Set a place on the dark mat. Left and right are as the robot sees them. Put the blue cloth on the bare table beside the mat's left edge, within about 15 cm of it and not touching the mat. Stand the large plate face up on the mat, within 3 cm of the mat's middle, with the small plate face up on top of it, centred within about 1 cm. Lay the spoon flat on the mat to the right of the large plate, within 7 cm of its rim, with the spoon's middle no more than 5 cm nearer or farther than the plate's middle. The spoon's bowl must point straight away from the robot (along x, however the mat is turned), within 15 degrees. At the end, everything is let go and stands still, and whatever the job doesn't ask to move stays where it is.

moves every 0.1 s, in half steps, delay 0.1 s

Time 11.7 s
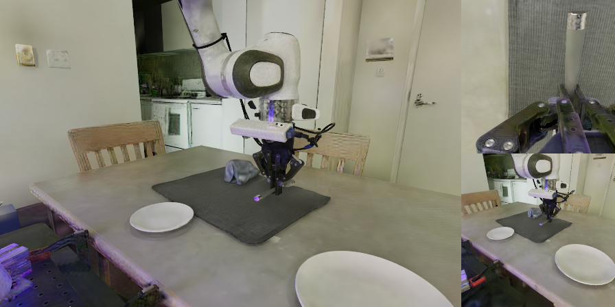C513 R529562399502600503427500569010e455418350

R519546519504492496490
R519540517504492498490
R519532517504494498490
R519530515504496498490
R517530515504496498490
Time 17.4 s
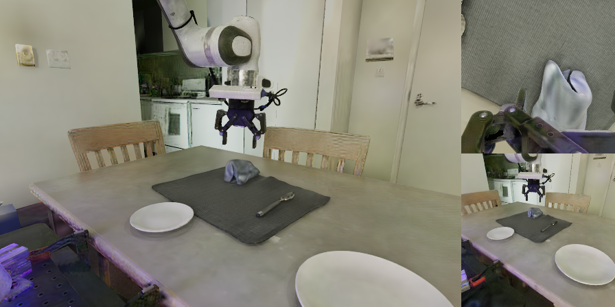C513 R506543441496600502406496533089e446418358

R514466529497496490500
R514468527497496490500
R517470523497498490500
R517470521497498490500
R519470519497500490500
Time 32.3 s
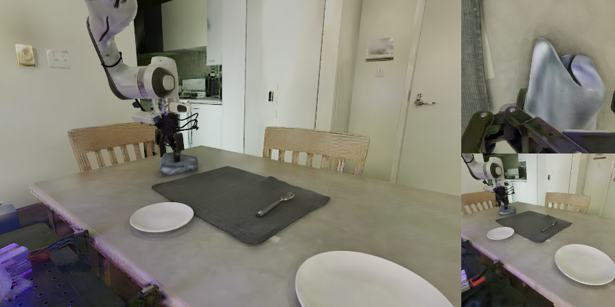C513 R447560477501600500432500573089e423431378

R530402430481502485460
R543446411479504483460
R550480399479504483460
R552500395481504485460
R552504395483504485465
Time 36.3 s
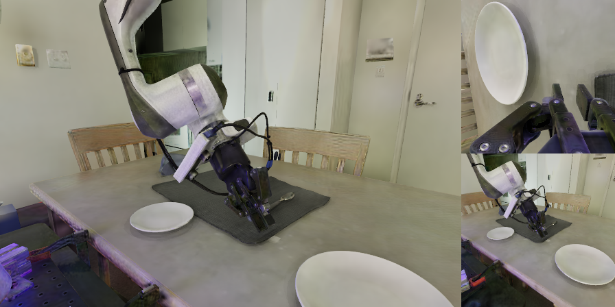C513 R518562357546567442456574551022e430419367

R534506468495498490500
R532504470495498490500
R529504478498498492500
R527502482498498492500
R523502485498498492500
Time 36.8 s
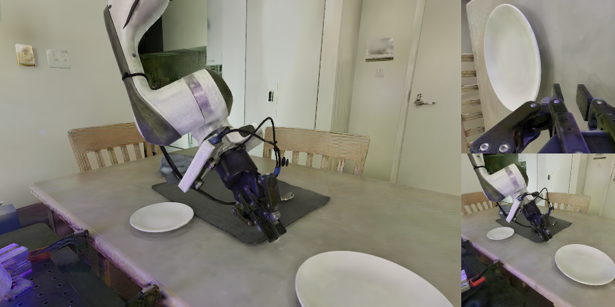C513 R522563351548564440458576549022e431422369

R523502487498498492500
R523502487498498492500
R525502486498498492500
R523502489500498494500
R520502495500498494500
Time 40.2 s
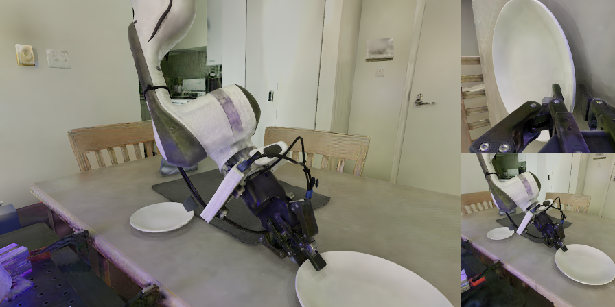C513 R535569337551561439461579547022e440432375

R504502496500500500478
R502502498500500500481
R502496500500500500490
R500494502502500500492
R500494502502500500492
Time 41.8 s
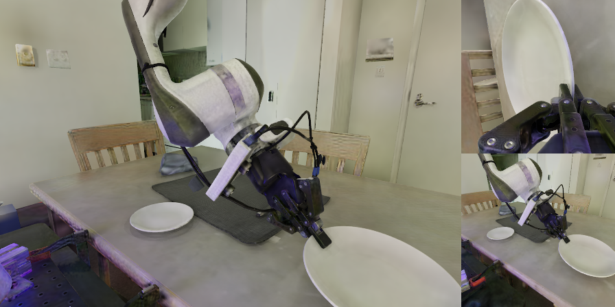C513 R537558338552563442461578549007e437423368

R485470489492502502494
R488472493
R492476499
R494484498
R498492498
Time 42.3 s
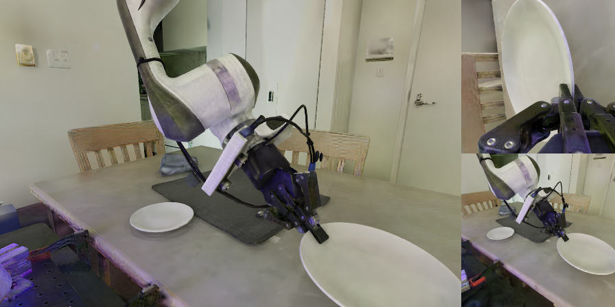C513 R535555337551561439460579546007e436421366

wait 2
R502504500
R504504502
R504504502
R504504502
R504504502
R504504502
R504504502
R504504502
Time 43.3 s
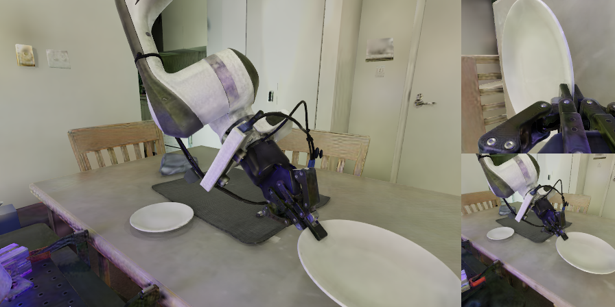C513 R534554337550562439460579547007e436419365

R504504504
R504502504
R502502506
R500502504
hold
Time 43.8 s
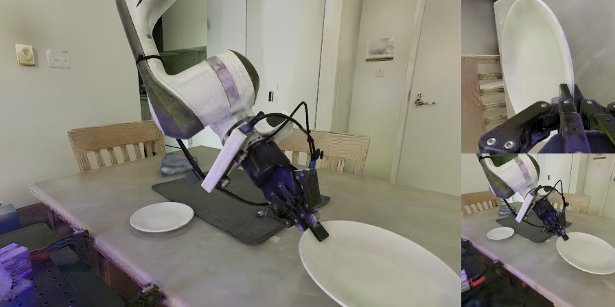C513 R535554337551561439461579547007e436420366

hold
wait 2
R487500521502492500494
R477500542502486500494
R462502565502478500494
R450500573502474500494
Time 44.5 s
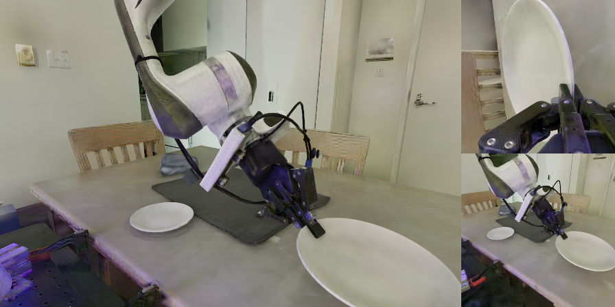C513 R534555342553561441459579545007e433420367

R445500576502472500494
R442498574502472502494
R442496572504474502494
R442496570504474502494
R442494570504474502494
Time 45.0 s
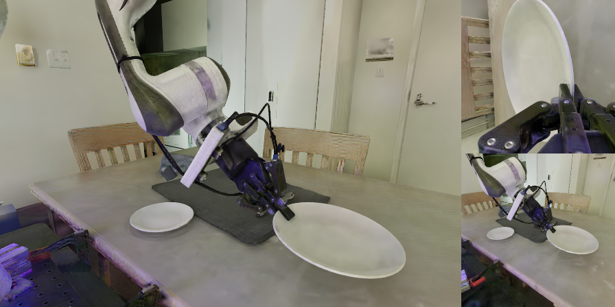C513 R525556358563560451452580536007e425419368

R440494570504474502494
R440492570502474502494
R442490568502474502494
R444490568502474502494
R444488566502474500494
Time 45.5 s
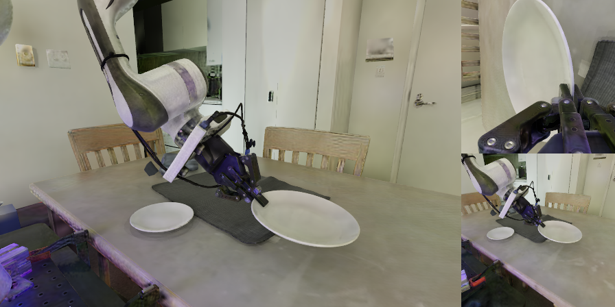C513 R515556375570561465445579527007e417418367

R444488566502474500494
R446488567502474500494
R446486567500474500494
R448486569500472498494
R450484573502472498494
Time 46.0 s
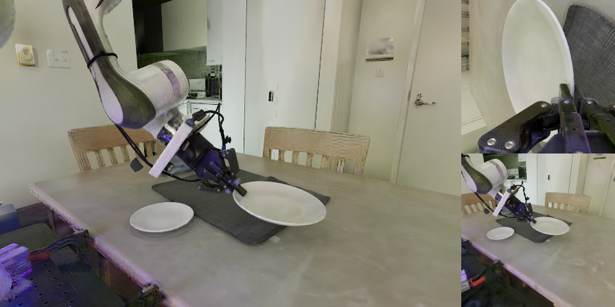C513 R506557387574562475441578518007e413417366

R453484577502472498494
R455484579502472498494
R455484579502472498494
R457484579502472498494
R457484579502472498494
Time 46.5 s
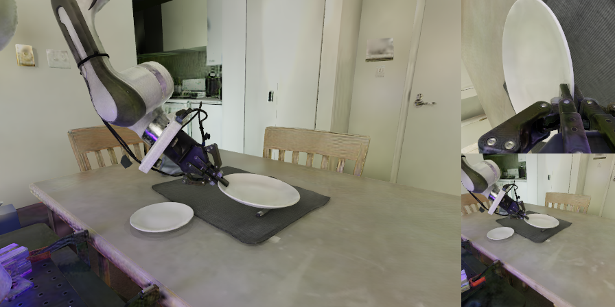C513 R496557402577562488438578508007e409416366

R457484579502472498494
R457484581502470498494
R459498575502468496494
R466508564502470498494
R475514550502474498494
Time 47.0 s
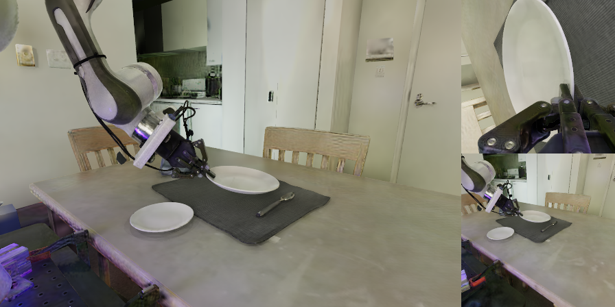C513 R488557417578562502438578497007e406417366

R486526533502478498494
R491534521502482500494
R495538512502484500494
R497536510502488502494
R499532510502488502494
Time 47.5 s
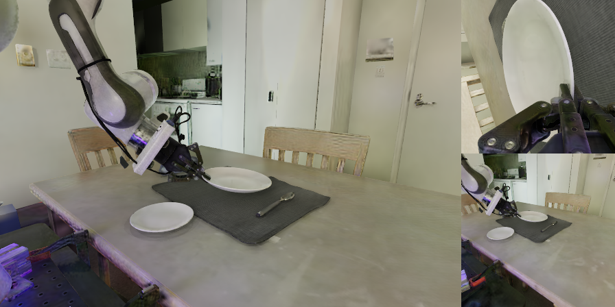C513 R486561421579560510440580491007e404420369

R499522508500492504494
R498520506500494504494
R498520504502496504494
R498522502
R500522500
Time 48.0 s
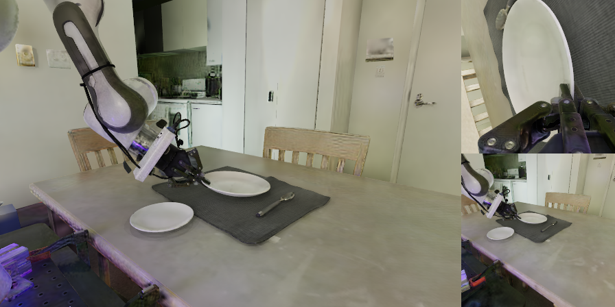C513 R485564422579560512441580490007e403423372

R500518500
R502512500
R500510498500498506494
R498510498500498506494
R498510496500498506494
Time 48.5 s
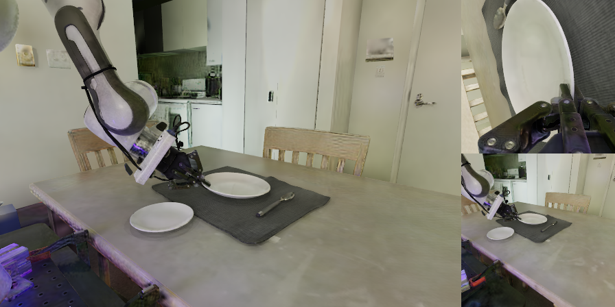C513 R486565422579560513441580490007e403425373

R498510496500498506494
R496508496
R494508496
R492508497
R490508497
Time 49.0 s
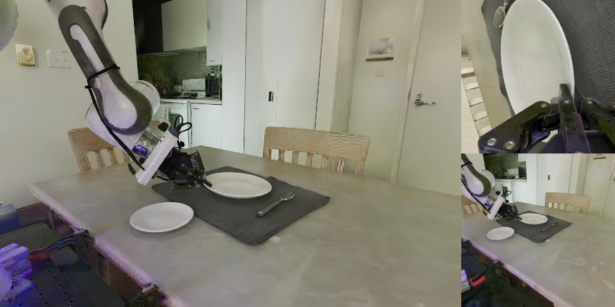C513 R486566422579560514441580490007e404425373

R490506497
R490506497
R490506495
R492506495
R492506495498500502518
R492504497498500502518
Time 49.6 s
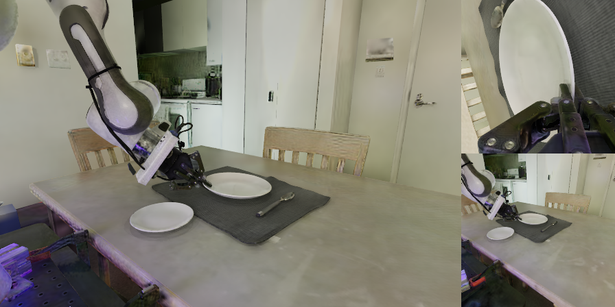C513 R486566422578561514440579490008e404425373

R496502496500500500517
R512488497500500494508
R512490497500500494500
R512490497500500494500
R512490497500500494500
R512490497500500494500
R512490497500500494500
R512490499500500494500
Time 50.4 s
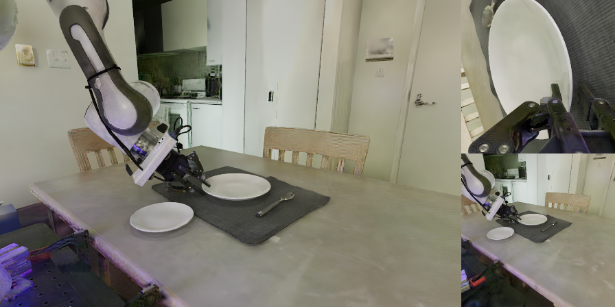C513 R484568421576563513438577489025e405424373

R508490501
R506492504
R502494504
R500496504
R498498502
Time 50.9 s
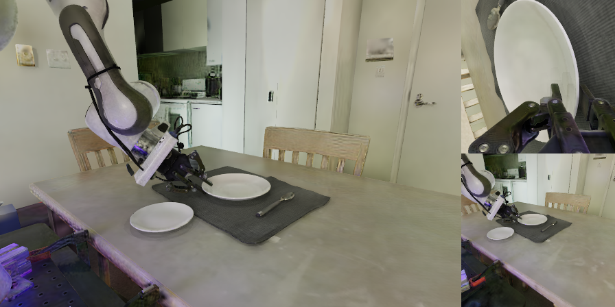C513 R485567421578562513439579489025e404424373

hold
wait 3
R486496497
R470490494
R457470491500510500500
R449450489500520502500
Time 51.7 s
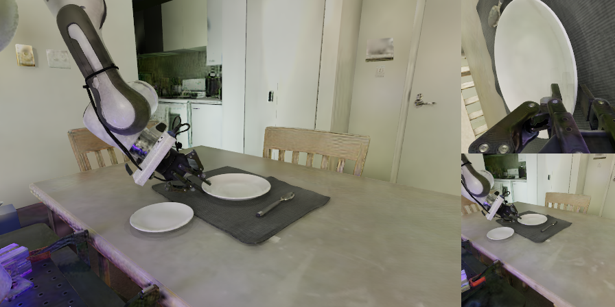C513 R483566422578561514440579489025e403423371

R445434485500534504500
R443426480500544506500
R432446468500548508493
R421468459501550510493
R413496453501548510500
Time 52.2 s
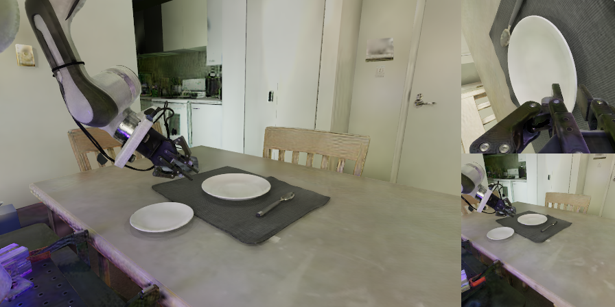C513 R474555419579561495439579506018e402417365

R409514452499548508500
R409524454498546506500
R411528459498546506500
R414530467500546504500
R420532475502544504500
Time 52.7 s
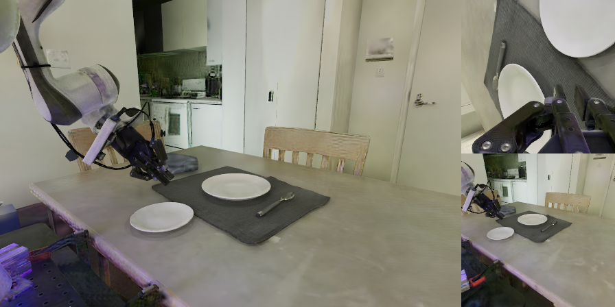C513 R458558409572564473440577522018e400415363

R441528486502534502500
R449528489502532500500
R455526491502530500500
R455526493502530500500
R458526497502526502500
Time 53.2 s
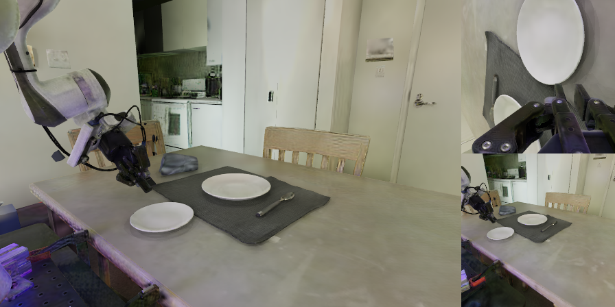C513 R449561404566564461445577533018e397417364

R466522500502522502500
R470520502502520502500
R472518502502518502500
R472518502502518502500
R472520502502518502500
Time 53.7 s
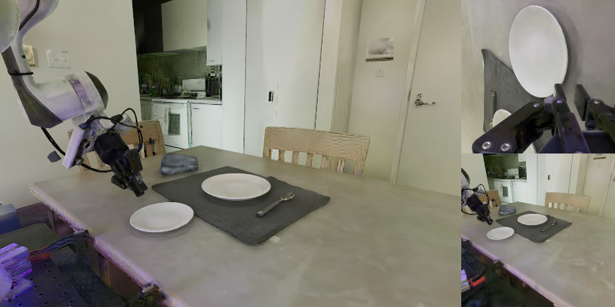C513 R445562402562565456447576537018e397419366

R470520502502518500500
R474518502502516500500
R478516505502514500500
R482514507502512502500
R485514509502510502500
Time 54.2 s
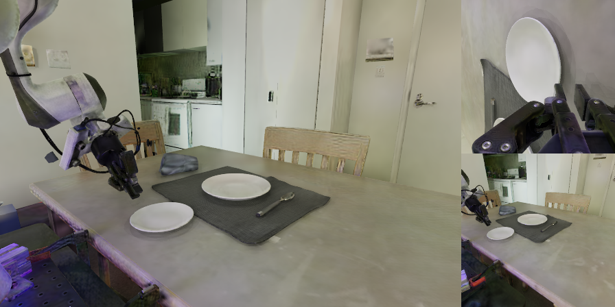C513 R443563401560565454449576540018e396419366

R487512509500510502500
R487512509500510502500
R489512509500508500500
R495510508
R498506504
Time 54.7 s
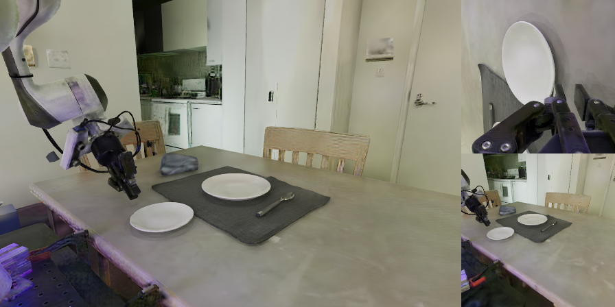C513 R441565402558565451450576542018e397420367

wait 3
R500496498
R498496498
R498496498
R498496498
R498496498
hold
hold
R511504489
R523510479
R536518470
